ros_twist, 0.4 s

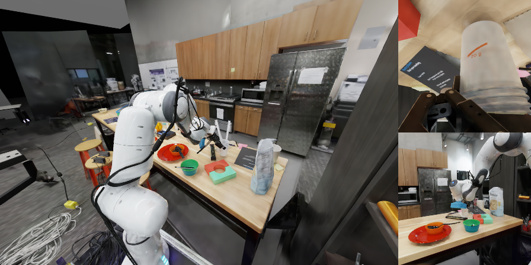R 691 -80 93, 37 -60 -71, 86 51 3, 75. Camera -127 -332 614, 79 44 -43, 46 -88 -6

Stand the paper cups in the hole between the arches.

twist: {linear: {x: -0.130, y: -0.026, z: 0.077}, angular: {x: -0.01, y: 0.01, z: -0.01}}
gripper: {position: 0.075}
